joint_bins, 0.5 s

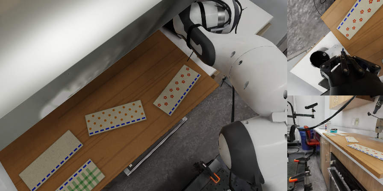R joints -20 31 -17 -87 8 116 3, 579 -389 117, -1 -2 -100, 66 75 -2, 6. Camera 325 141 907, 28 -26 -93, -68 -73 0

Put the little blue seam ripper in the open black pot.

107 150 124 163 135 113 129 2
